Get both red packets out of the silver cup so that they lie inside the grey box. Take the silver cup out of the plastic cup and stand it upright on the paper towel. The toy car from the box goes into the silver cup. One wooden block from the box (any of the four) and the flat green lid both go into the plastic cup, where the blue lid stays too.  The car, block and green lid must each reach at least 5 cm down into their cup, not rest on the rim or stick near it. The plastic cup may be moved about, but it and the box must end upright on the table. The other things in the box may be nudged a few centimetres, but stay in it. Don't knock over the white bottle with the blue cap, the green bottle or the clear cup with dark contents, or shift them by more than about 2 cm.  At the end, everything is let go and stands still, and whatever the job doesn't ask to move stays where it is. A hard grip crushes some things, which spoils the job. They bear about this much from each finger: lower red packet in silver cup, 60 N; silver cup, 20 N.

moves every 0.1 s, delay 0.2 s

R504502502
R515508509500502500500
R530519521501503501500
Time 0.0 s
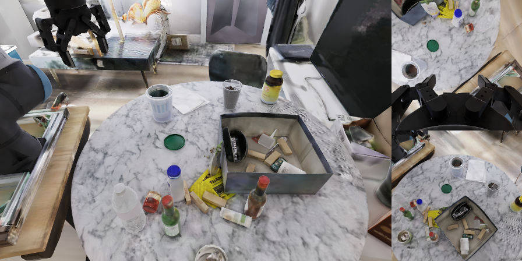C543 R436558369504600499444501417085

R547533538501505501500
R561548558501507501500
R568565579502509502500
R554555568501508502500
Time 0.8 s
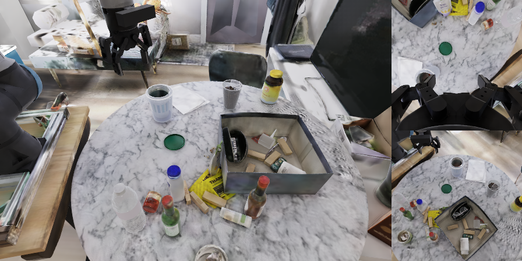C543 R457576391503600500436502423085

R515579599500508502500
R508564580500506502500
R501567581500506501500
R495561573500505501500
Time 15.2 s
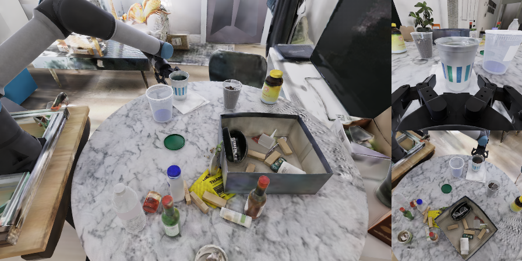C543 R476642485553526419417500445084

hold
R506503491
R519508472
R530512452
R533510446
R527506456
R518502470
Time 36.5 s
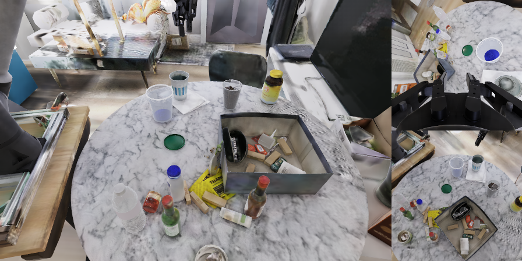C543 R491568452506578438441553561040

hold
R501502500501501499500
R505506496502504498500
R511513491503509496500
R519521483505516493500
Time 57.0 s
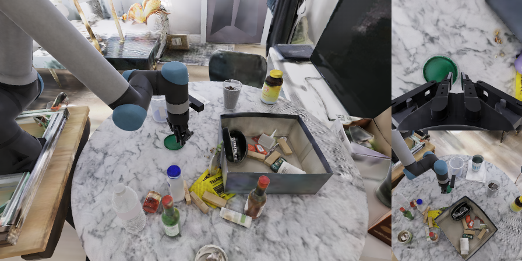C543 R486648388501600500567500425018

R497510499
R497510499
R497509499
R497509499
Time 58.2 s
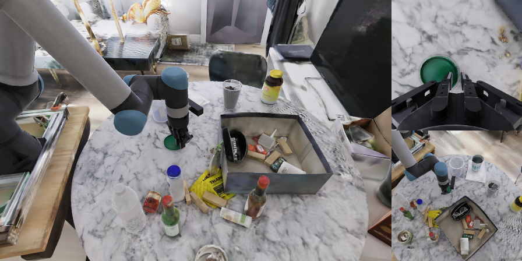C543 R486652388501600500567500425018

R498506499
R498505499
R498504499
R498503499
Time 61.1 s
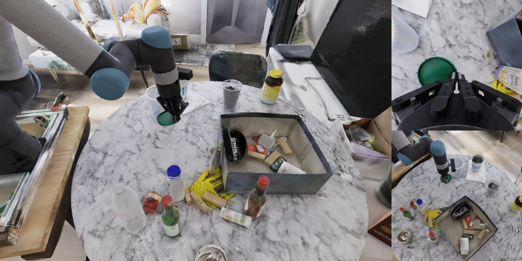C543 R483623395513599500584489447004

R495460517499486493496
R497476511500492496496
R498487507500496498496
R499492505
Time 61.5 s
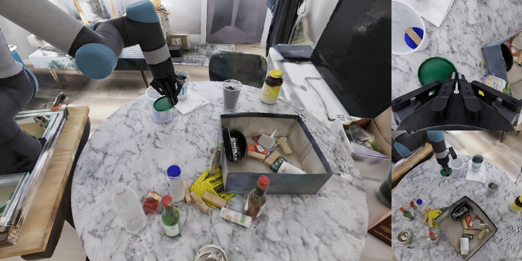C543 R481609400522598501591480463004

R499495503
R499496503
R500497502
R500498501
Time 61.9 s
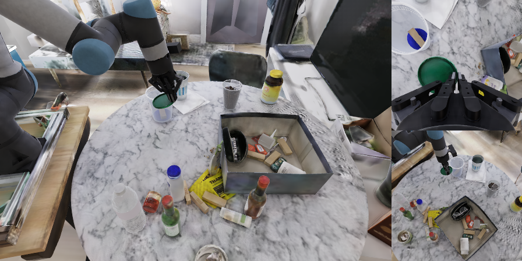C543 R481607401523597502592479465004

hold
hold
hold
hold
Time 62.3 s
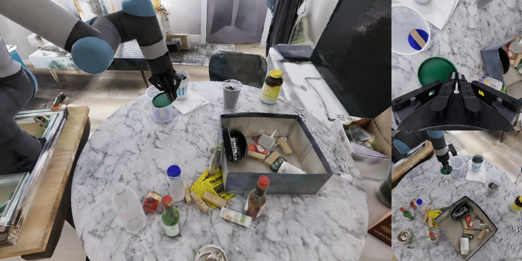C543 R481607402523597502592479466004

R501501504500497499496
R499502518499491495496
R496502538497481490496
R491503560495470485496
R483502578493462480496
R476500588492457477496
R469498589492456476496
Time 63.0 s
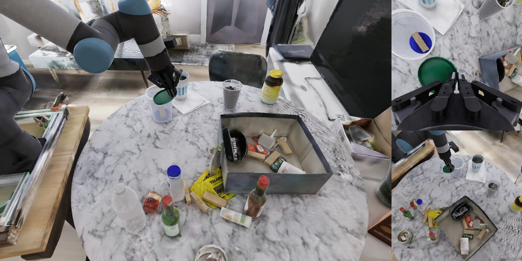C543 R480606410530595504593472479004

R467497581493460478496
R470497563494469483496
R478499542496479488496
R485500524497488493496
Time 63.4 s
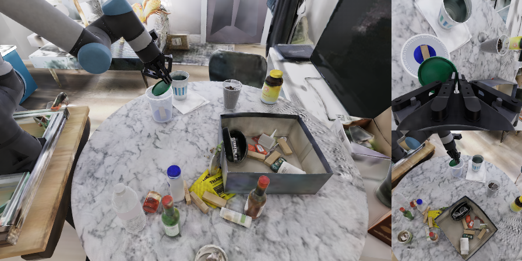C543 R474605430545588512587453513004

R491502511498494497496
R495503505499497499496
R497504501
R498504500
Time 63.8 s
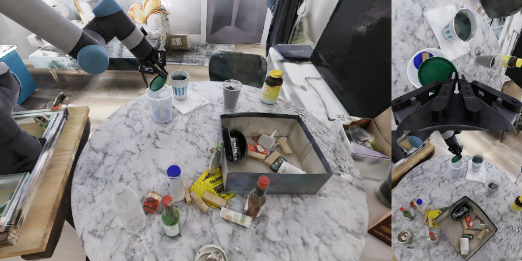C543 R470604438550585517581447525004

R498503499
R499503499
hold
hold
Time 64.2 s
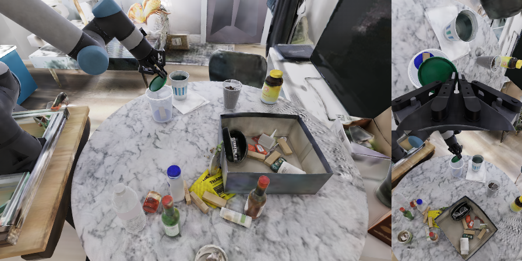C543 R469605439550585517580447527004

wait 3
R502513500
R503545501
R501575500
R498582499
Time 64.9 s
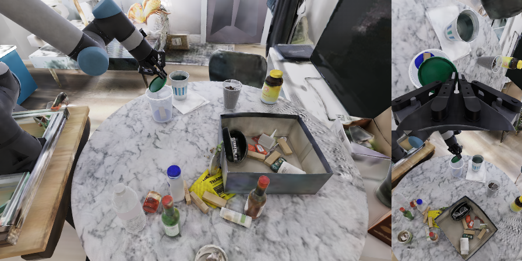C543 R469606439550585517581447527004

R497566499
R497544499
R497524499
R499512499
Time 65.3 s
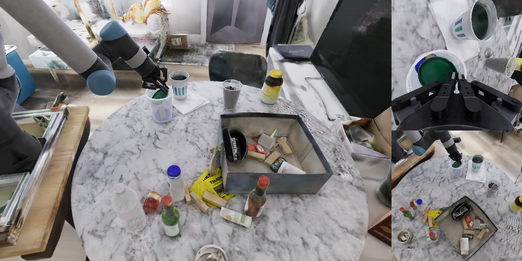C543 R469623439550585517581447527004

R499505499
R500502500
hold
hold
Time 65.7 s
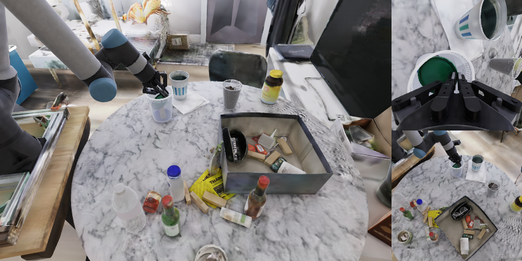C543 R469628439550585517581447527004

hold
hold
R500499500500500500514
R500499500500500500507
R500498500500500500507
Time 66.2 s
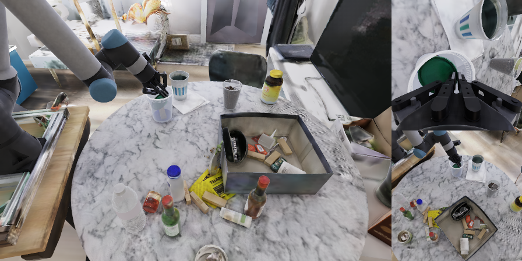C543 R469628439550585517581447527004

R500498500500500500507
R501477500
R501456499
R513444491495498502540
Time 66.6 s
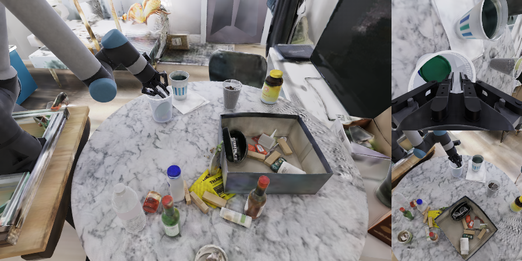C543 R469628438550585517581448527013

R525438482491496504540
R539440472486494507540
R548443464483493509540
R540457470486495507540
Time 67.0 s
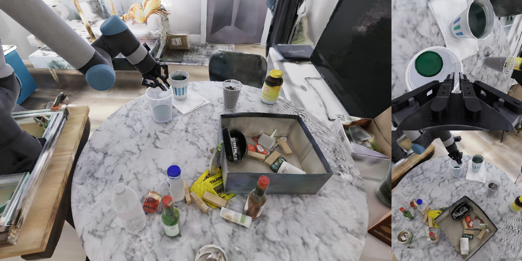C543 R472615436548587514581451531019

R528471478490496505540
R516483487494498503539
R508491493497499502534
R505495496499499501530
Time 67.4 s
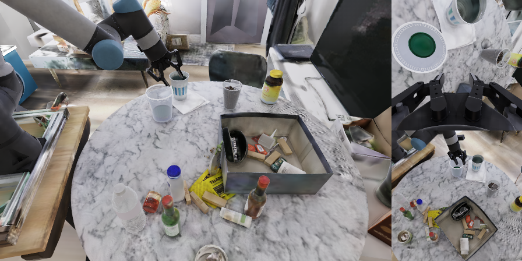C543 R481606430542590506582459539053

R503497498500500500520
R502498499500500500506
hold
hold
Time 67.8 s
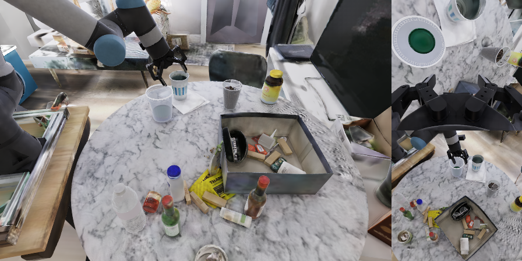C543 R482604429541591505583460540085

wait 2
R503501500
R513502498499499500500
R528503495498499501500
R547506490496498503500
R565509484494497505500
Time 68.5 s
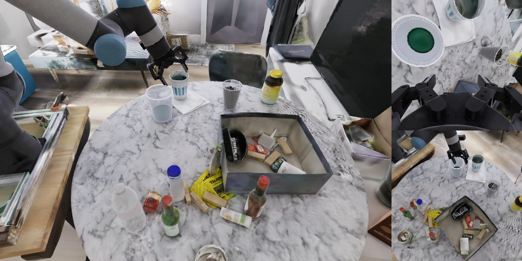C543 R484604429542591505583460540085

R583513477493496506500
R597518468492495508500
R609523459491495509500
R616529450491494510500
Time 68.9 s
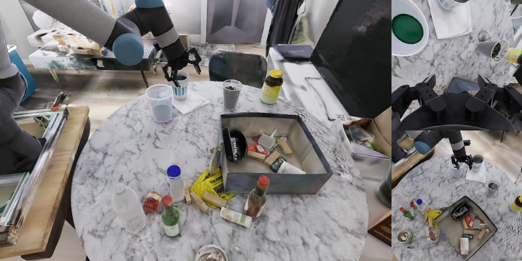C543 R498605426539592502583464543085

R590525459493496508500
R591530451493495508500
R591536444493495509500
R596543433492494511500
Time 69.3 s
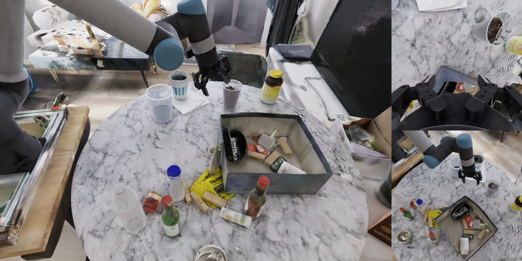C543 R524610417533594497583473549085

R575537444494495509500
R574541437494494510500
R570545432495494510500
R569550424495494511500
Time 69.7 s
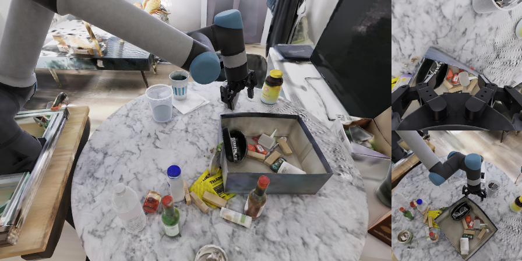C543 R548619402525596493582483555085

R566554420495494511500
R558555420496494511500
R547553425497494510500
R537548433498495509500
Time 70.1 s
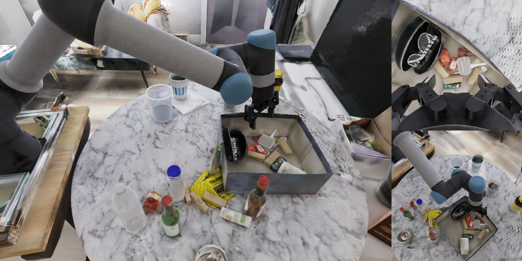C543 R563628387519598490580491559085

R526541445498496507500
R517531459499497506500
R510522474499498504500
R505515485499498503500
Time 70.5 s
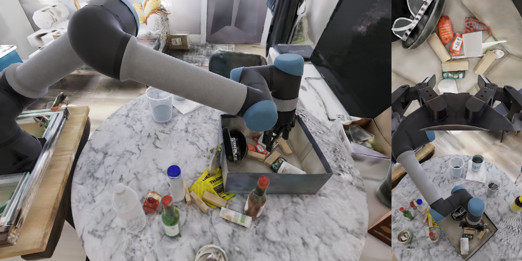C543 R574638371512599489578497562085

R502510492
R500508496
R499506498
R498506498
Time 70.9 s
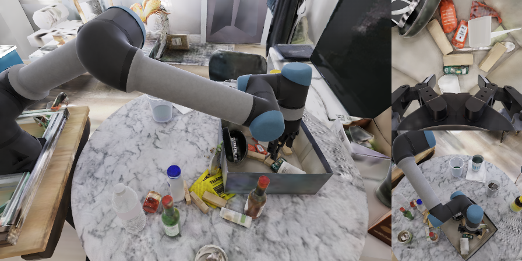C543 R576641366510599488577500564085

R498505499
R499504499
R499502500
hold
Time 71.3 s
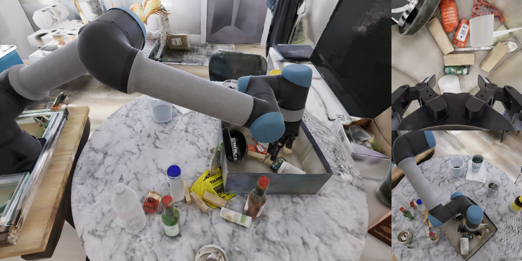C543 R576642366510599488577500564085

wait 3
R502512499
R504534496
R505546494
R504540495
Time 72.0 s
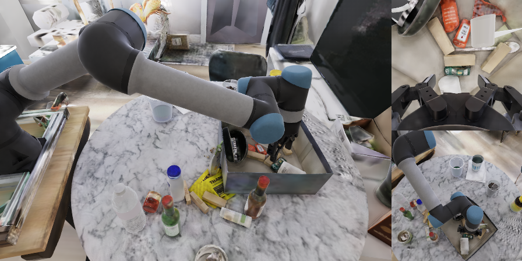C543 R576644366509599488577501564085

R503529496
R502516498
R502508499
R502503499
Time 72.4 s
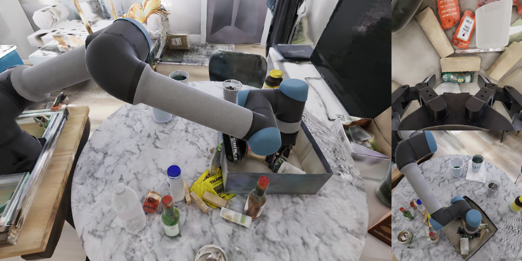C543 R576653364509599488577501564085

R502501500
hold
hold
hold
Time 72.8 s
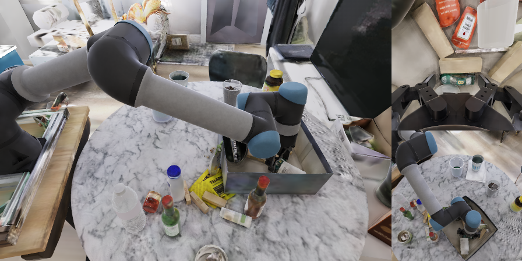C543 R577655364509599488577501564085

hold
hold
R499499500500500500473
R499499500500500500473
R499499500500500500473
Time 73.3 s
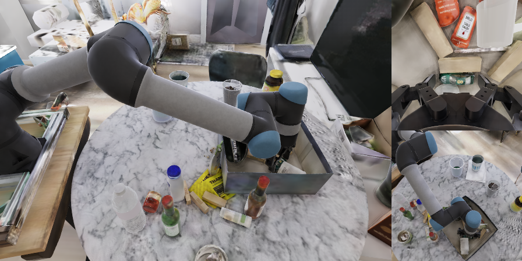C543 R577655364510599488577500564085

hold
R500497500500500500481
R500497500500500500491
R500487501500500500491
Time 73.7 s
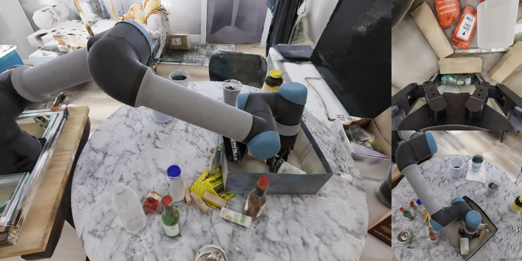C543 R577655364509599488577501564067

R498477502500500500491
R490469500
R482464497
R471462491
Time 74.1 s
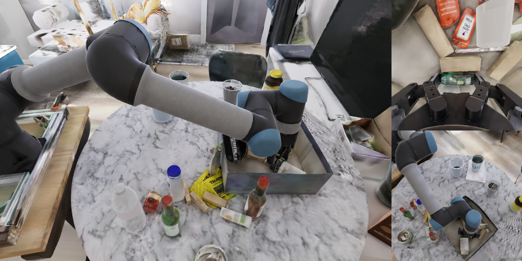C543 R576653364509599488577501564067

R462461486
R468470487
R476480490
R486489494
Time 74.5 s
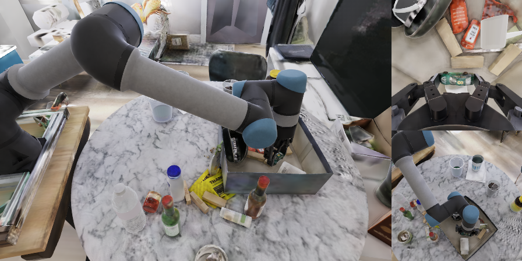C543 R571644363509599488577501564067

R493495497
R497498498
hold
hold
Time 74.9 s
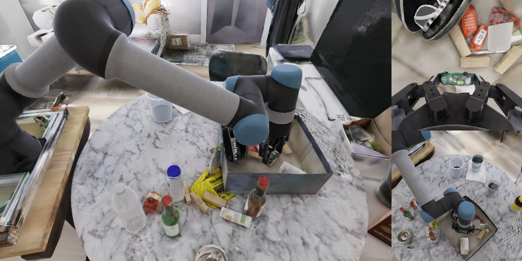C543 R566640361509599488577501564067

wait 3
R491510495500504500490
R469530485500513500490
R444549475500522500490
R436553473500525500490
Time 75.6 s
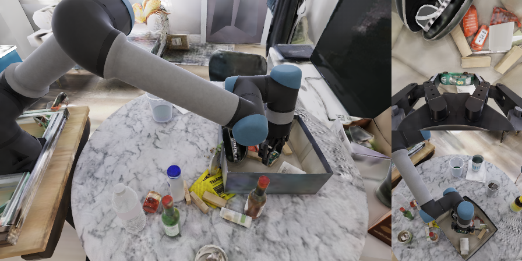C543 R565641360509599488577501563067

R447542479500520500490
R463527486500514500490
R479514492500508500490
R490507496500504500490
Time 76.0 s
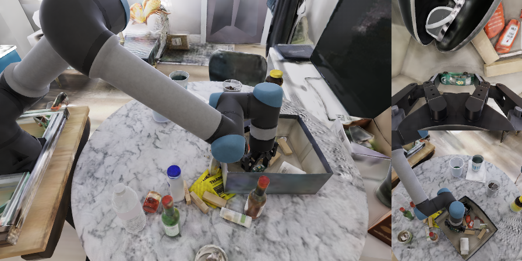C543 R553652354507599487587500549067

R495503498
R498501499
hold
hold
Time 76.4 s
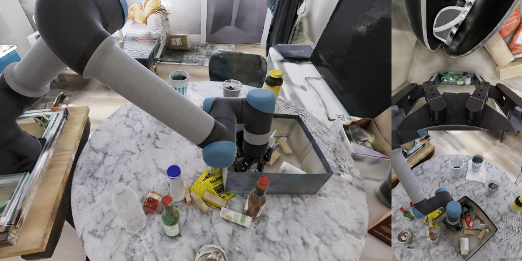C543 R549654353506599486590500545067

hold
hold
R501500500500500500518
R501499500500500500518
R501499500500500500518
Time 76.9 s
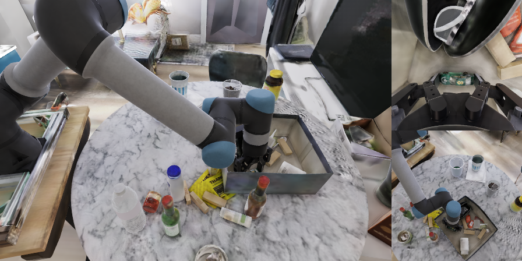C543 R549654353506599486590500544067

R501499500500500500518
R501486501498501506515
R501473501496502513500
R507466505495503519500
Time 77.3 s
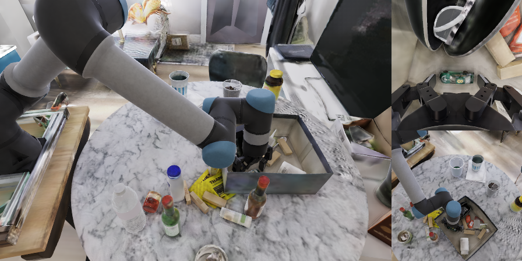C543 R549654353506599486590501544084

R512462508494503523500
R517463512493503525460
R520465514493503526460
R515475512499480525460
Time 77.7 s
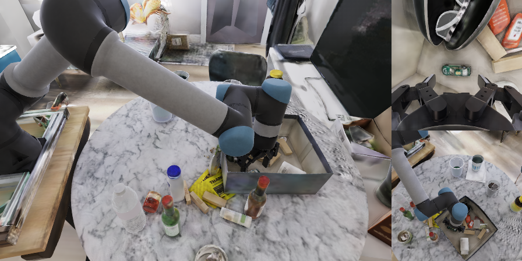C543 R551646353493598482590514542085

R509484510506458524490
R503493507514437523460
R500499505520423522474
R499503504523416522487
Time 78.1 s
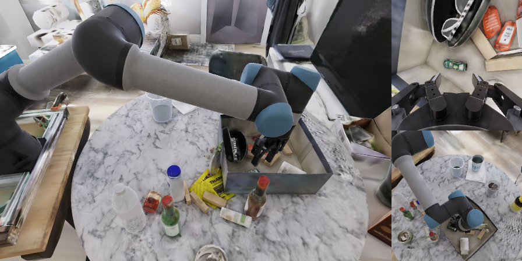C543 R555638355476594478579533552057

R499504503525412522492
R499505503526409522500
R499505503527407523500
R499505503521426518500
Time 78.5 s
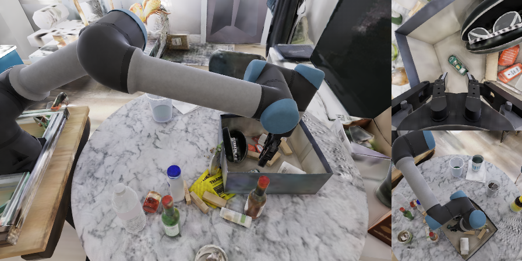C543 R555637355474594477526530592037

R499505503516445514500
R499505503510464509500
R499505503506480506500
R499505503503490503500
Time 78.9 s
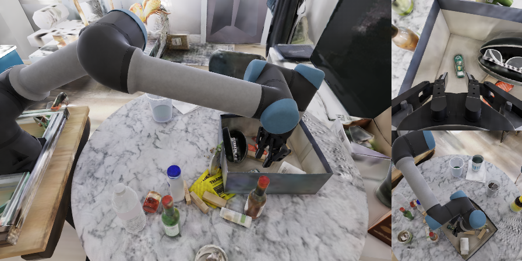C543 R555637355474594477466513593037

R499506503501495502500
R499506503
R499505503
R500504502
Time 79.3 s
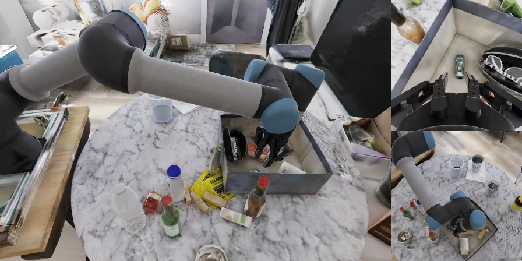C543 R555637356473594477454508588037

R500502501
hold
hold
hold
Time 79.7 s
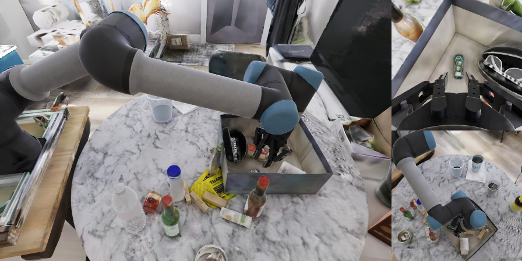C543 R555639356473593477453508588037

hold
R500513500
R500538500500499500500
R500551500
R500546500
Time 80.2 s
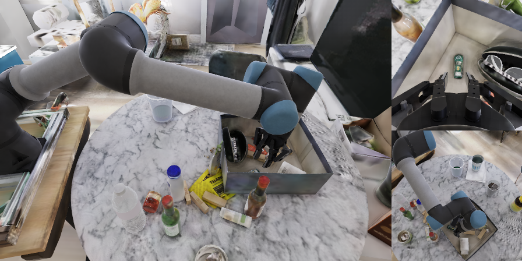C543 R555640356473593477453508588037

R499533500
R499520500
R499511500
R499506500
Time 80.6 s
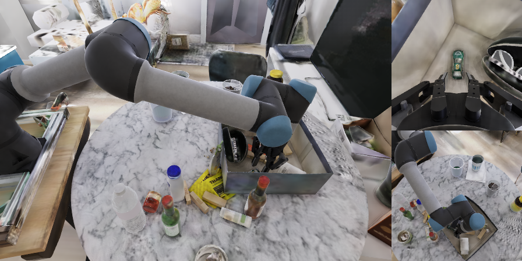C543 R556650356473593477453508588037

R499504500
R499502500
R499501500
hold
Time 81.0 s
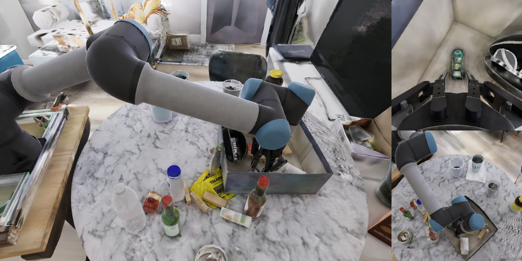C543 R555651356473593476452508588037

hold
hold
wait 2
R500499500500500499478
R500499500500500499478
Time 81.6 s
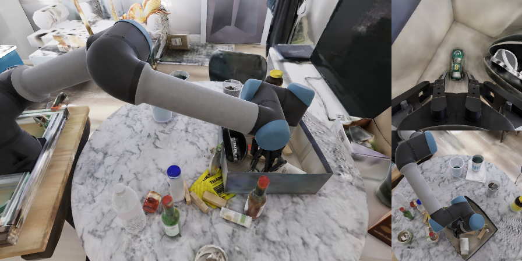C543 R555652356473593477452508587037

R500498500500500499478
R501497500
R501497500500500500486
R501497500500500500491
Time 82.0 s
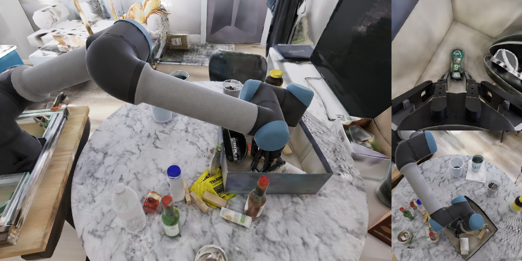C543 R555652356473593476452508587027

R501481500500500500491
R501466501500500500491
R496451510504495499490
R490442520508491498490
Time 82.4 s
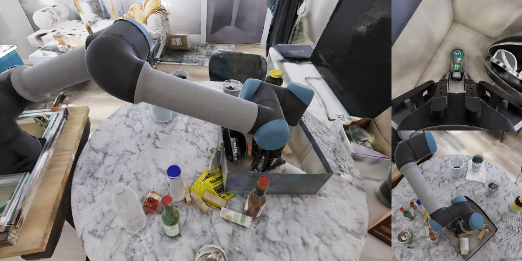C543 R555651356473593476452508587024

R483438532513485498490
R477437540517481497490
R474436546519479497490
R472436550520478496490
